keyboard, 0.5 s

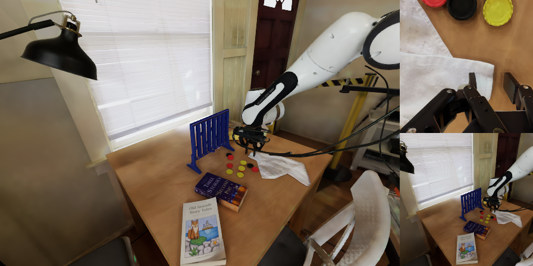R 247 518 729, 2 100 0, -80 1 59, 40. Camera 537, -2 46 89, 100 5 0

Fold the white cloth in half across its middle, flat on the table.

-
